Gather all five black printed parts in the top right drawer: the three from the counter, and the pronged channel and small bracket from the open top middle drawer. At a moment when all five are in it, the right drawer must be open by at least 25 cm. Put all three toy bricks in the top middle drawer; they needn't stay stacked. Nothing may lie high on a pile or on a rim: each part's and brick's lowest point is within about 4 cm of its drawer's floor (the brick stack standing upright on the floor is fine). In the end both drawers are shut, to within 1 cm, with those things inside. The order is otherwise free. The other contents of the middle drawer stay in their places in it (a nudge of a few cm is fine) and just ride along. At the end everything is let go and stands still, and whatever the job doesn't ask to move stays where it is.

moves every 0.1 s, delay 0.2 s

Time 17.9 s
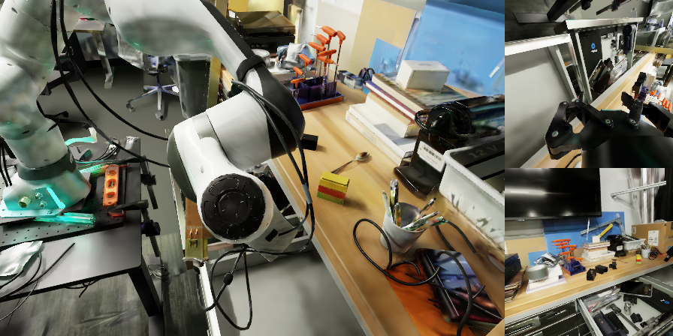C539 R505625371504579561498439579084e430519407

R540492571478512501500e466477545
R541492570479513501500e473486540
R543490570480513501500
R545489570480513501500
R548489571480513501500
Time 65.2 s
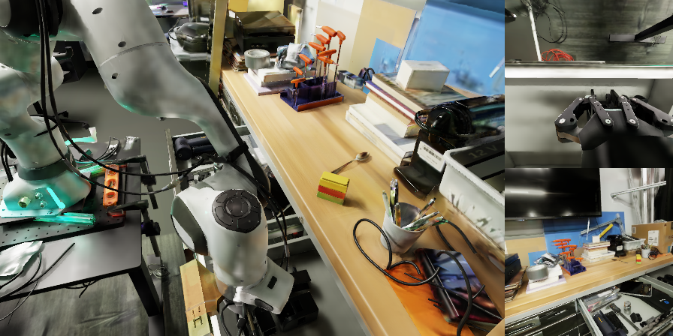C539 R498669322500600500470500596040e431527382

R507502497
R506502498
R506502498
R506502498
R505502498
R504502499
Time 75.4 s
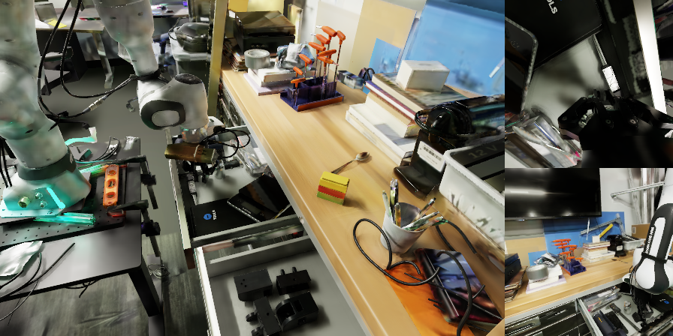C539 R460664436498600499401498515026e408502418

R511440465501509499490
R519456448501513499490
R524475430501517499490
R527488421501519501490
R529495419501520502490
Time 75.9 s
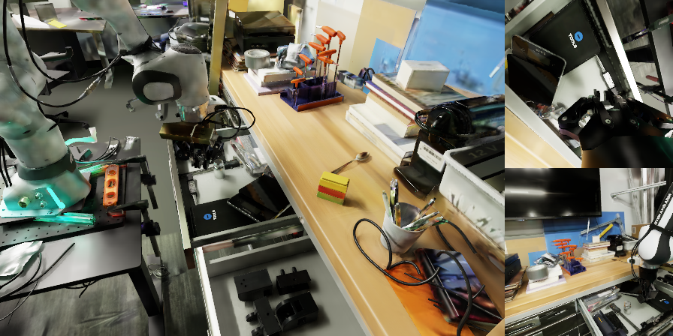C539 R467644423502600499403502526026e392494411

R531498420501520503490
R533501421501520503490
R534504422501520503490
R535505421501520503490
R535506421502520504490
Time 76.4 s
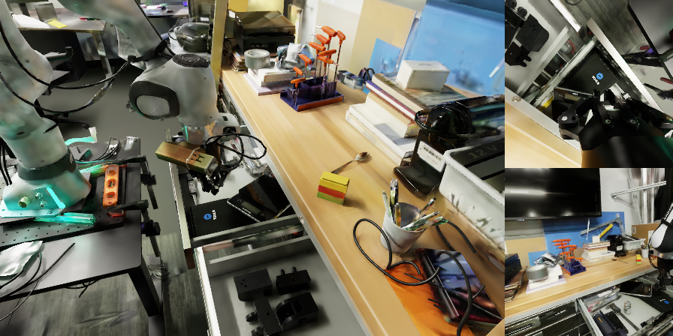C539 R478642391503600499413503550026e395495405

R536506421502520504490
R537506421502520504490
R538507421502520503490
R538508421503520503490
R538509421503520503490
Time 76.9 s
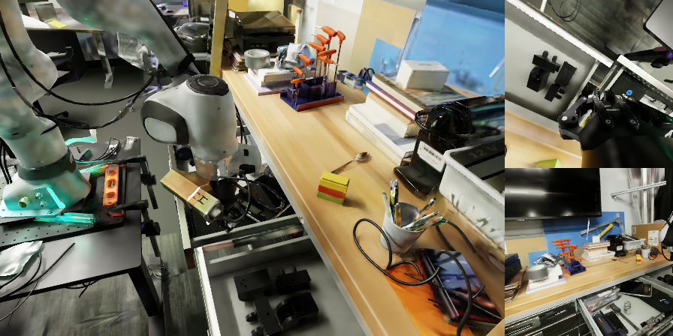C539 R489641360503600498429503571026e407501398

R538509420503520503490
R539509420503520503490
R540510420503521502490
R543512420503522501490
R545514420502522501490
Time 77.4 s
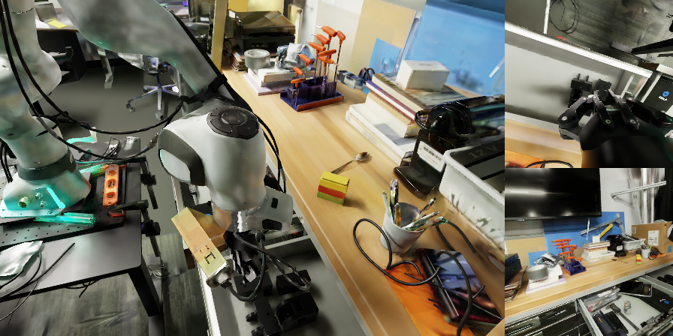C539 R501641329502600497448503585026e419512389

R540528432502519501490
R536542444502517501490
R526558467503512501490
R518568484503508501490e522559472
R512563496504505501490
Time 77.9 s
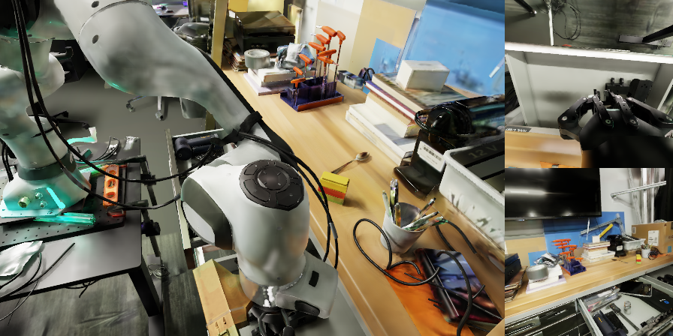C539 R512647303503600495466505594026e430528378

R510553499503504500490
R505541500503504500490
R501533502504504501490
R501522503503504500490
R502514502503504500490
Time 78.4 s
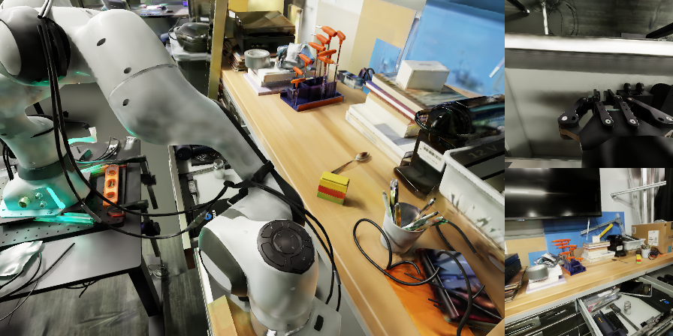C539 R513666303500600498466502594026e435541373

R503509502503504499490
R504507502503504499490
R503507502503504499490
R502508502503504500490
R501507502502504500490
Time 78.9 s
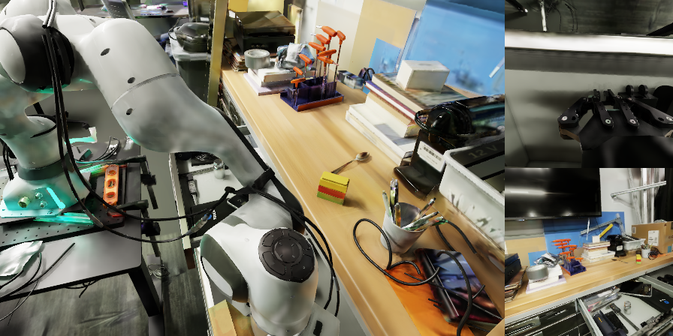C539 R513667303500600498467502594026e435543372

R500506501502503500490
R500503501
hold
R500499501
R499498502
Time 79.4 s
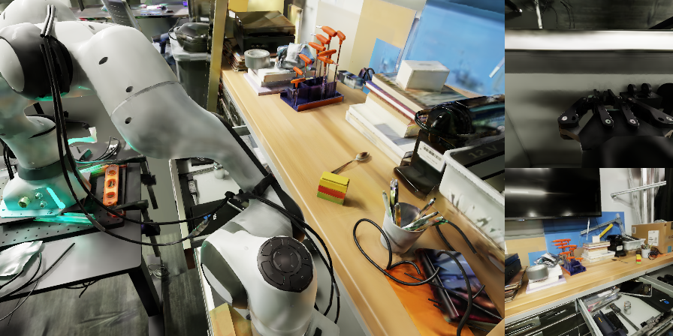C539 R514669303501600500470500596026e435545371

R499499502
R499499502
hold
hold
hold
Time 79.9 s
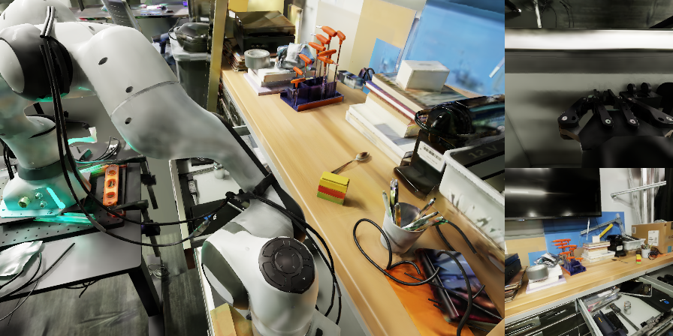C539 R514669303500600501470500596026e435545371

R499499501500499500520
R499498501500499500520
R496493503500500501520
R493488505501500502513
R490467507502500503505
R488447508502500504500
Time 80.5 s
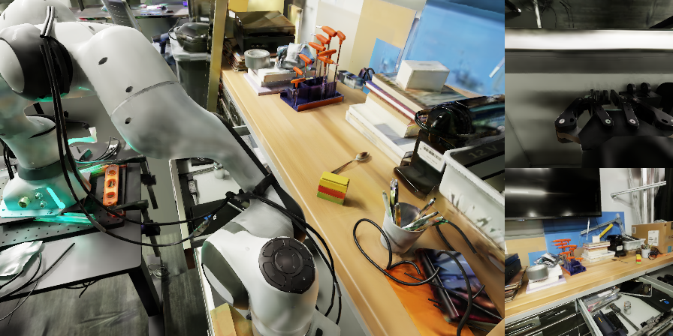C539 R513668304500600502470498596046e434542371

R493423503500500502500
R497406498498500500500
R500401504497501499500
R501403511497503500500
R506419531497508501500
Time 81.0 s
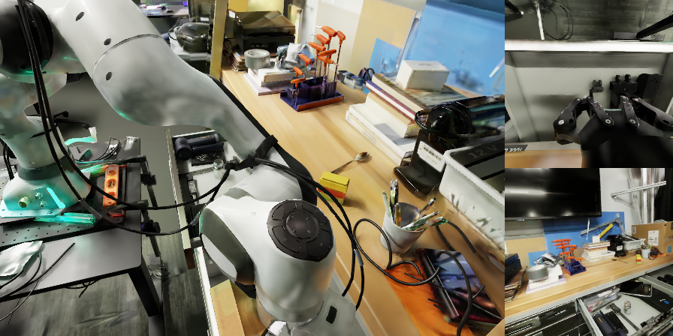C539 R516643303500600502470498596046e431533374

R511434548498512502500
R518456564498517502507
R522472573498520502507
R524488576498521503510
R525496576498522503500
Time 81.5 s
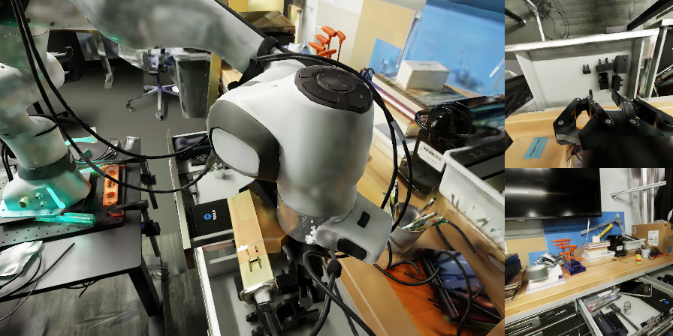C539 R525616321502600502486498599053e427521384

R525500574498523502508
R526501572497523502500
R527500570497523502507
R529500569497523502500
R530500564497522501507
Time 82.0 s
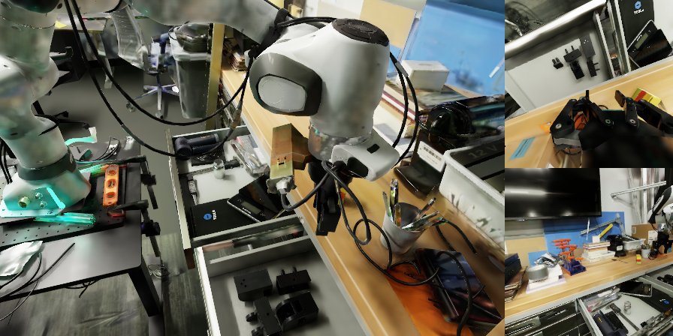C539 R538615354501600503514497599061e429519396

R532501558497521501500
R529503547497518501505
R526504537497516501500
R521505524497512501500
R516504515497509501500
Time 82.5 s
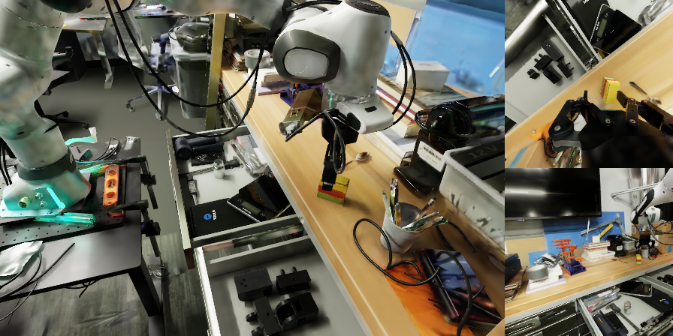C539 R548614380500600503539497592070e432522405

R511504505497505501500
R508503499498503500500e506509498
R505503496e504506497
R504502495
R503502495
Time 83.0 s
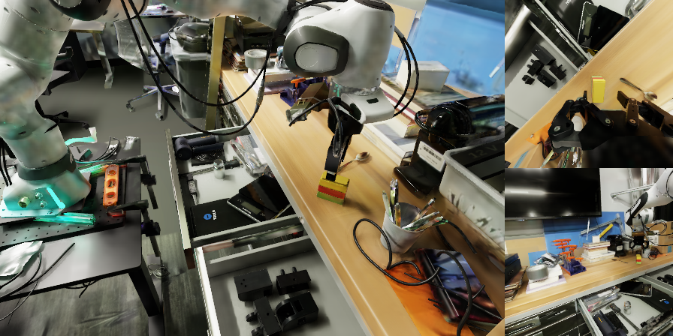C539 R551615385500600502545498589070e435525407

R503502495
R503503496
R502503498
R501502499
hold
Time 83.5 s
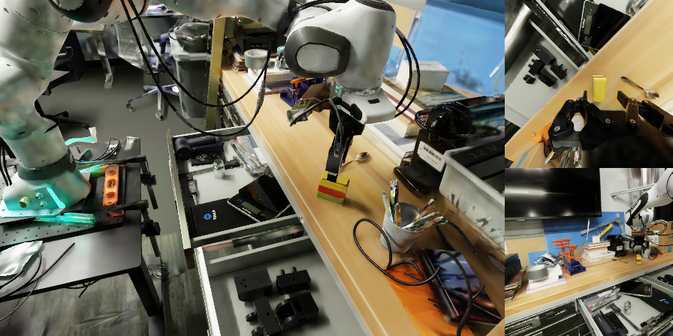C539 R552615384500600501546500589070e435525407

hold
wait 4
R502507499500499500491
R505515499500498500491
R505525499500498500492
R506533498
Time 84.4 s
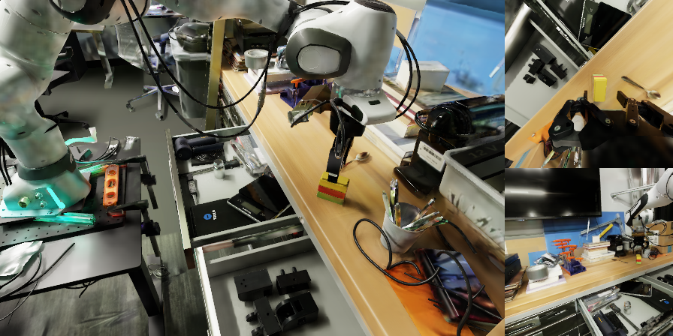C539 R552616384500600500546500589060e436527407

R506535498
R506534498
R506527499
R505521500
R504515500500498498460
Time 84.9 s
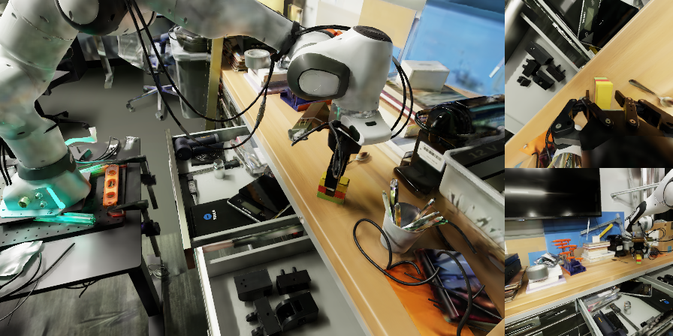C539 R552629384498600500545501589061e439531406

R504513500500498498460
R503508500501498498460
R502505500501498498460
R502502500501498498460
R501500501501498498468
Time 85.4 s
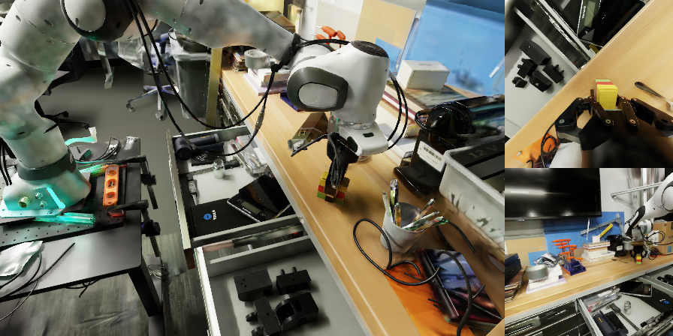C539 R552632384497600499545502589033e440533406

R500499501501498498468
R499497501501498498468
R498486502501498498490
R497475502501498498490
R485466509501493498490
R471461516501488499490
R446470529501479500490
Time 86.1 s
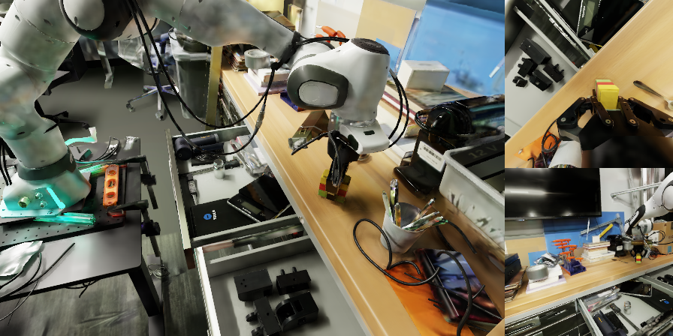C539 R553629384499600499545501589032e437530407

R427481539501473500490
R413490546501469500490
R404495548501468499490
R400497548501467499490
R399496546502466498490
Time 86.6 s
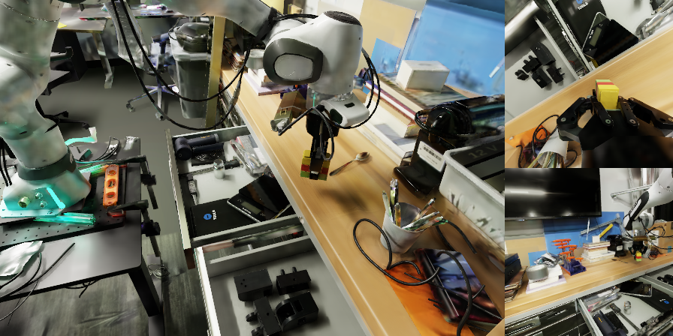C539 R536622396498600499517502598032e425514410

R400495544502466498490
R401495543502466498490
R403496542502467497490
R405498541502467497490
R410509539502468497490
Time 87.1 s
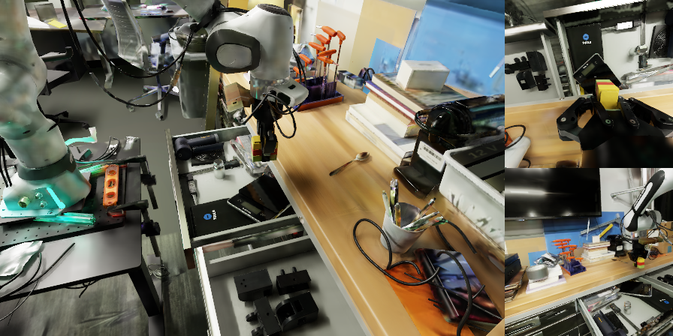C539 R505622414497600498477501597032e404499411

R414519537502469497490
R430540529502474496490
R445556522502479496490
R468569512502486495490
R487576504502492495490
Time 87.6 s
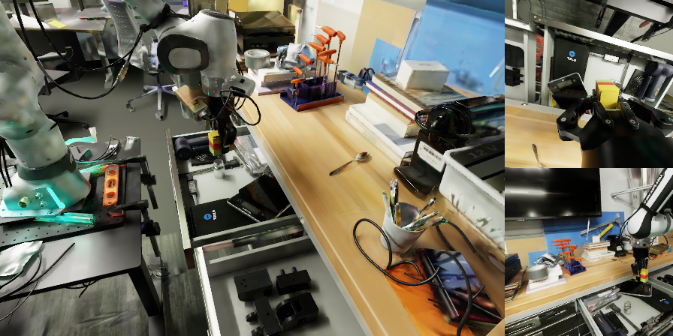C539 R477632429498600498445500584032e392494412

R498574500502496497490
R502571498502498498490
R504559498
R506547497
R503535495500499500490
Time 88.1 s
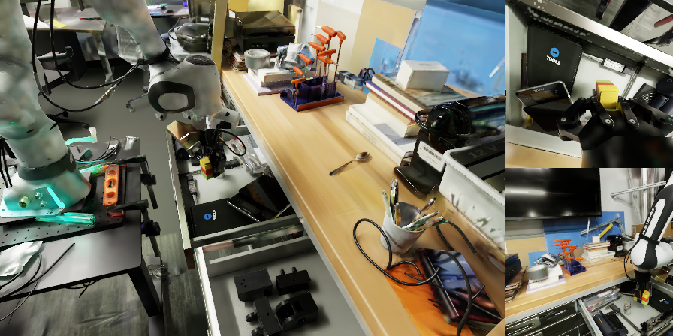C539 R472660431501600500440501580032e407501417

R499527494
R499516494
R500508495
R502502495
R503499494
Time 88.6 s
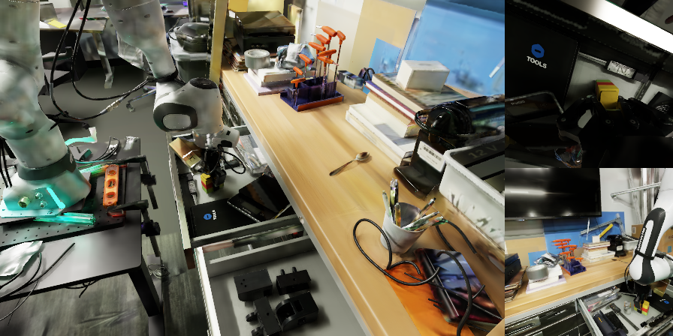C539 R471669431499600499440500580032e416506420

R503498494
R502498495
R500499496
R498499498
R497500498
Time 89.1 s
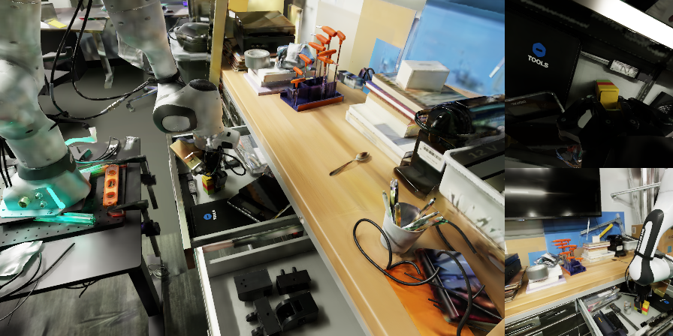C539 R473668430500600500439500580032e416507420

R497500499
R498499499
hold
hold
hold
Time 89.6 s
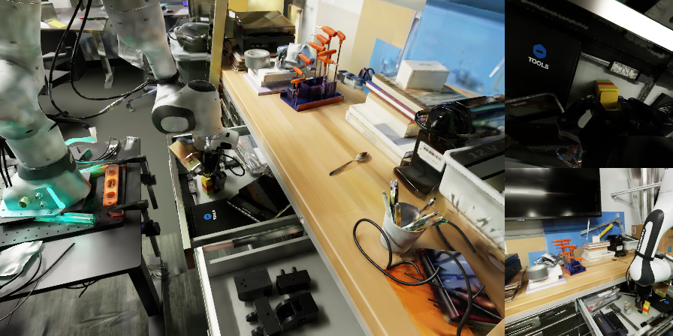C539 R472669429501600500439501579032e416507420

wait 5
R500498500500500501520
R499498500500500501520
R495494500500500502520
R490489499500500504513
R486471498499500505505
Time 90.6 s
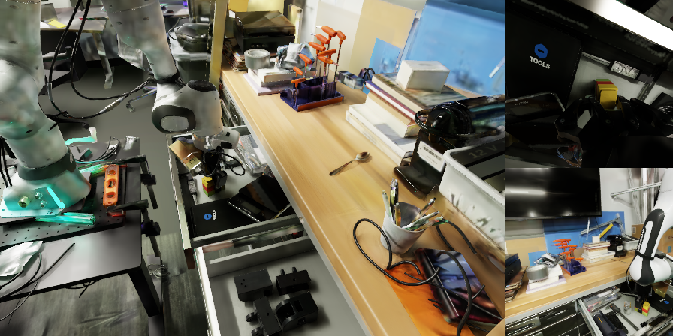C539 R472668429501600500439501580046e414505419

R484454498499500506500
R488443497499500504500
R491438497
R490451481500503500504
R488465465501506500500
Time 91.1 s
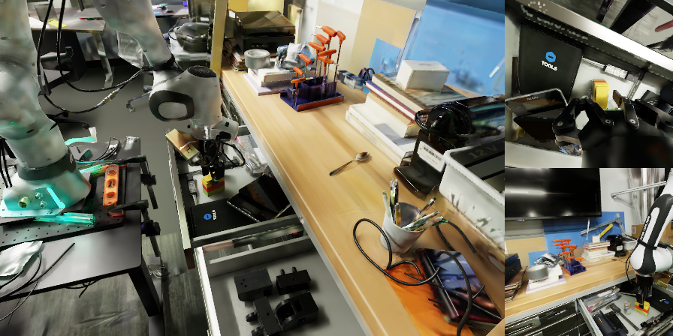C539 R470655428497600500439498579052e405499416

R485480442502509499510
R485489426503510498506
R482494417503511498511
R481497416503511498506
R480498417503511497511
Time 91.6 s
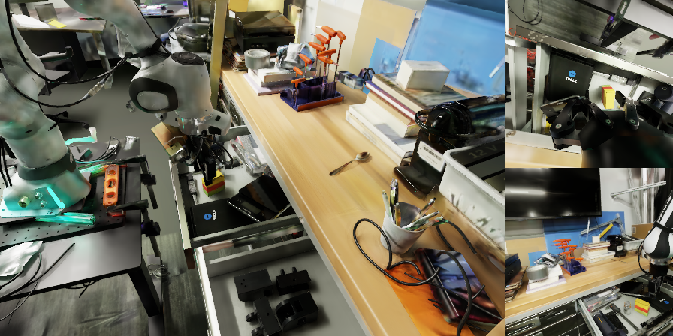C539 R466646408499600503448497585062e392493408

R480499419504511497506
R481499418504511497510
R481500417503511497505
R483502421503510498510
R486505425502509499506
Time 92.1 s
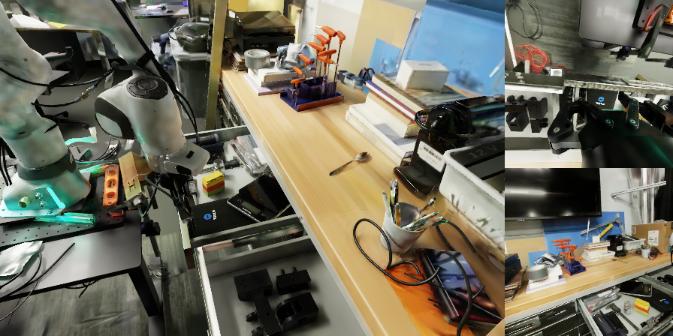C539 R456645373504600509463493592078e389493400

R493521442502507500506
R498536456501505501500
R505548474501502503500
R511553484499500504500
R517544490498499503500
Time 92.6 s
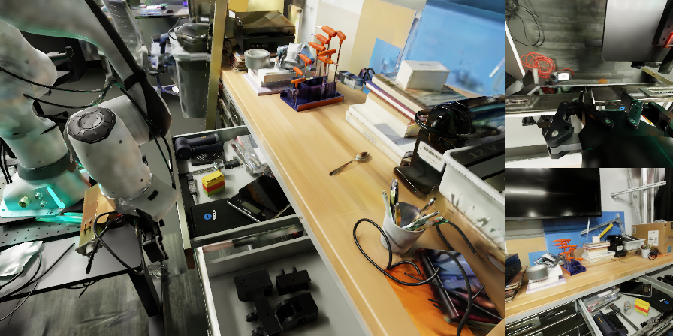C539 R451650357509599512471490595084e394495397

R521532493497499503500
R518520492
R514511491
R510507491
R508506492
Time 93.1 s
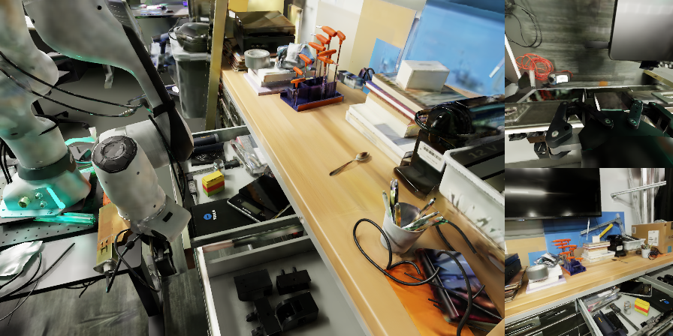C539 R455660357505599512470490595084e407501396

R507506492
R506506493
R505506494
R503505496
R502503497
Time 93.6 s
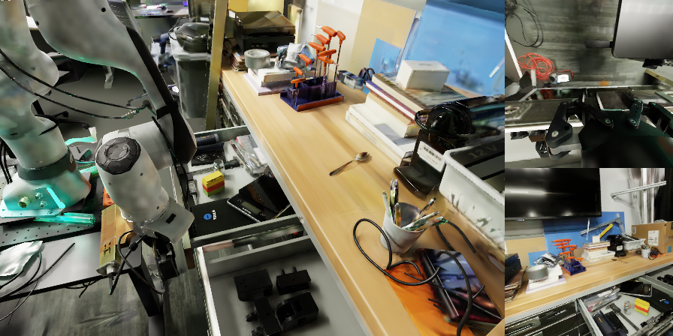C539 R456661355505599511470491595084e409502395

R501501499
hold
hold
hold
hold
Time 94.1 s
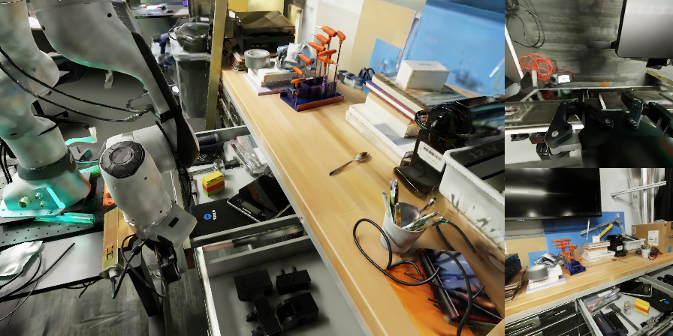C539 R457662355505599510470492595084e410503395

hold
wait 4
R504498503
R509498504
R514498505
R517499506
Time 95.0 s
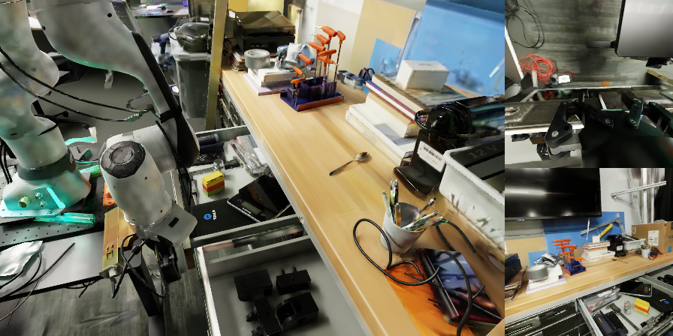C539 R458661355505599510471492595084e410503395

R518500506
R517501507
R519502507
R520503507
R520504507
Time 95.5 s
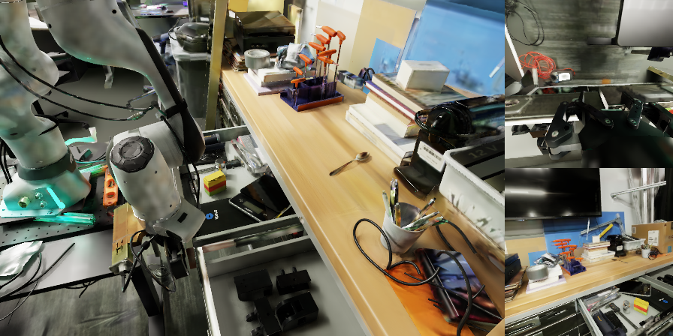C539 R463660357507599510471493596084e411503396

R520505507
R525506509502498502500
R533506511502498501500
R548506516504498498500
R560506520506498494500
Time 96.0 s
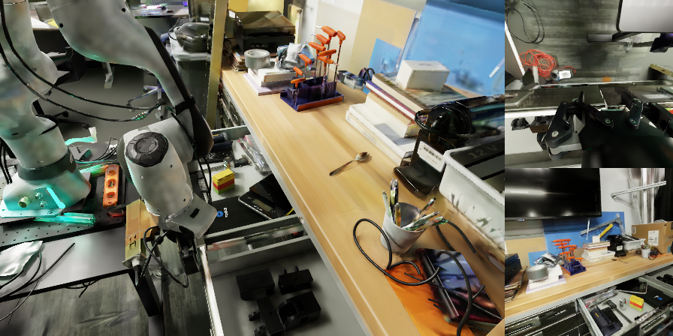C539 R470660359508599510472493596084e413505397

R572506524508499490500
R581506527510498488500
R586506528511497486500
R587506529511496485500
R586506528511495485500
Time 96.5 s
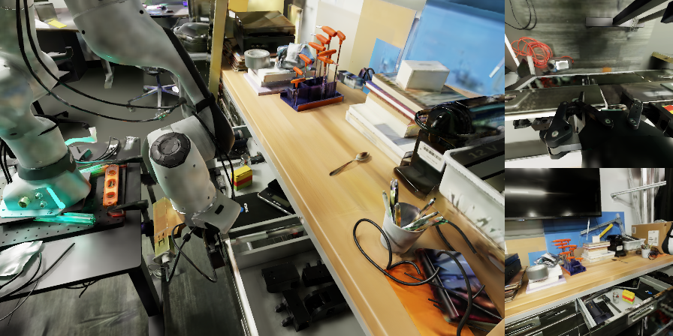C539 R488660365518597515474490596084e418509396

R584507528511495485500
R579507526511495485500
R574507525510495486500
R563508522508495488500
R553508519507495489500
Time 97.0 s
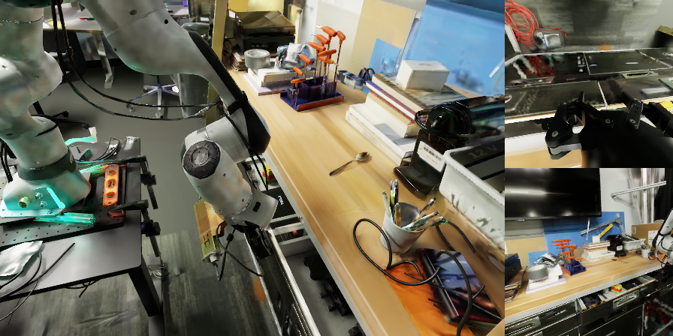C539 R515660373535591524472485595084e425516393

R542508515505495493500
R534509513504495495500
R528509511503495497500
R526509510503496498500
R523509509502496499500
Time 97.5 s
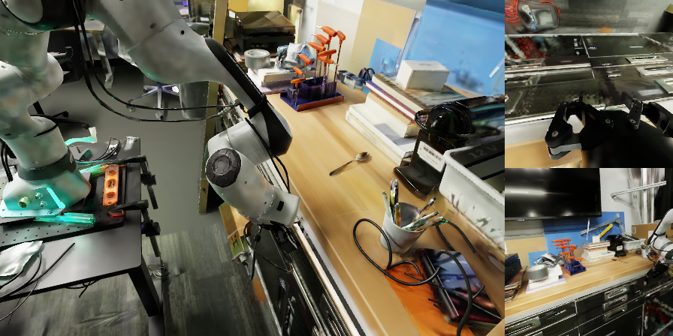C539 R529660377542586529469484594084e430521391

R520509509502496500500
R515509508501497500500
R511509508501497500500
R507508506501497501500
R505508506501497501500
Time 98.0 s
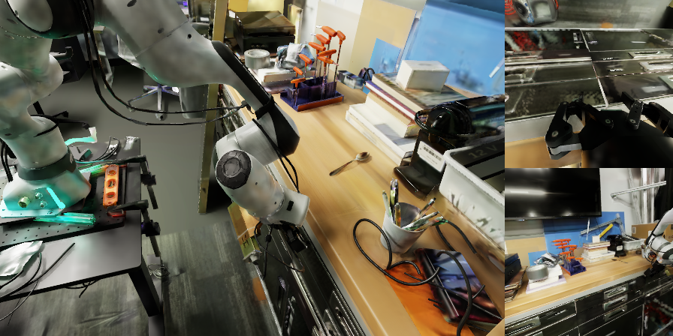C539 R533660378543585529468484593084e431523391

R492505502501497501500
R478502497501497501500
R462489493501497501500
R447476489501497500500
R448465491502496500500
R453458496502496500500
R464464502502496500500
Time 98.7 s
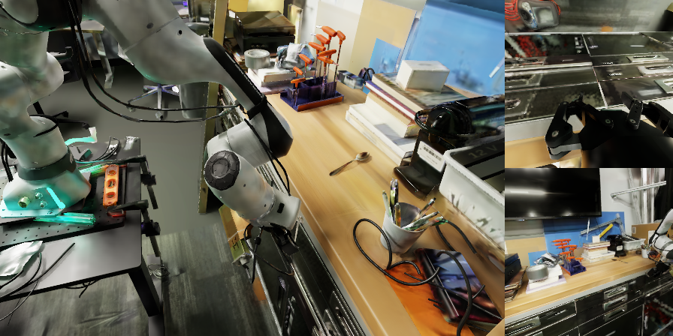C539 R524656373543586528469484594084e427519390

R471473507502495500500
R477486509502495501500
R482496508502495502500
R486501507501495502500
R488503506501495502500
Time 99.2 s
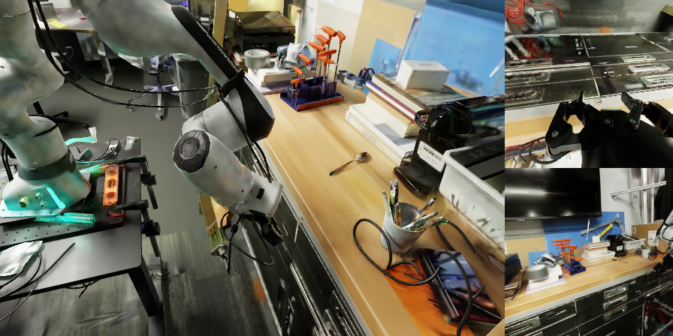C539 R518645372544585529469484594084e418510391

R490503506501495502500
R490503506502496501500
R492502504501497501500
R495501503
R498499502
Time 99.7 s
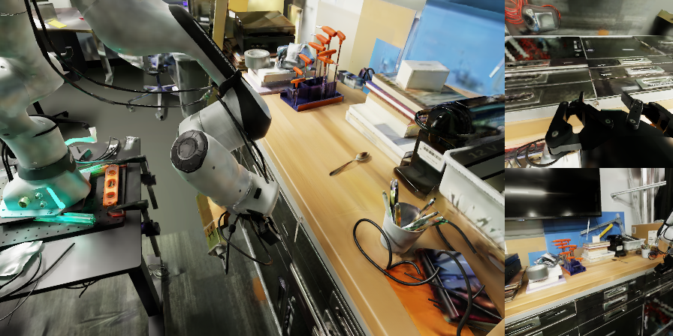C539 R515646373542585531467482593084e417509391

R500499502
hold
hold
hold
hold
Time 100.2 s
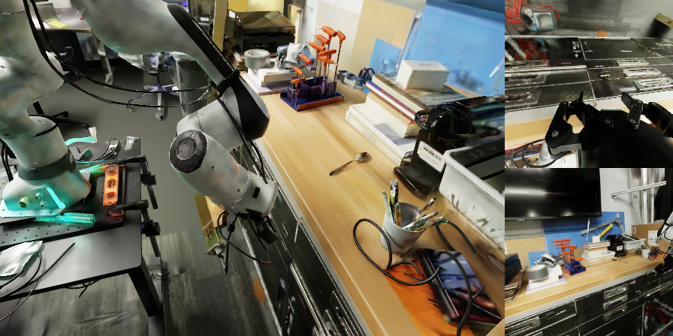C539 R515646374541585531466483592084e417508392

hold
hold
hold
hold
hold
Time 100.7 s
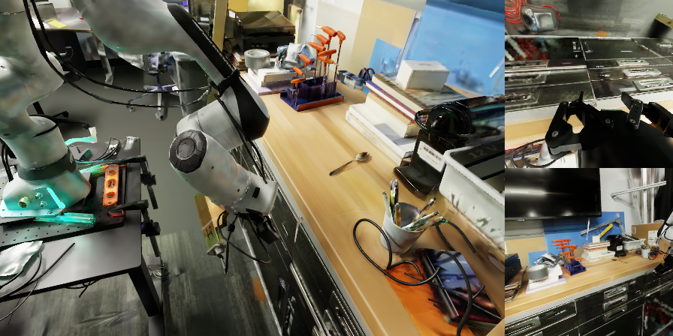C539 R515646374541585531466483592084e417508392

hold
hold
hold
hold
hold
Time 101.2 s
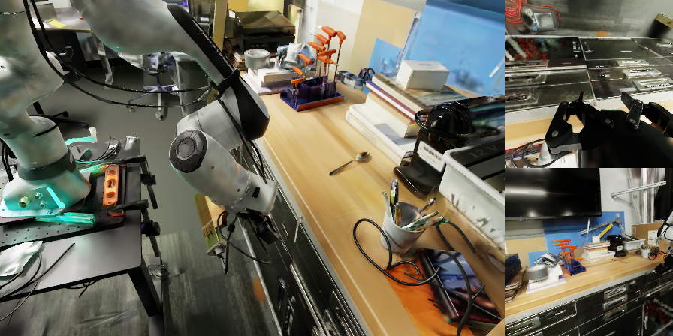C539 R515646374541585531466483592084e417508392

hold
hold
hold
hold
hold
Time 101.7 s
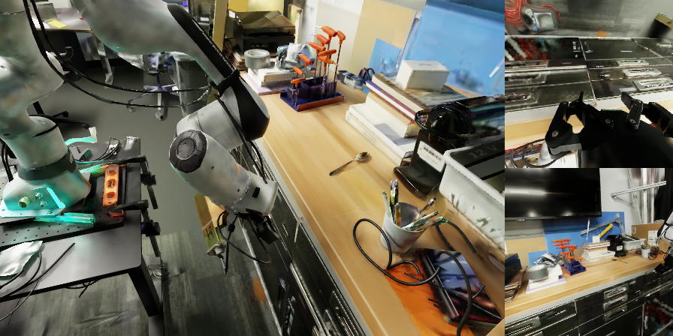C539 R515646374541585531466483592084e417508392

done
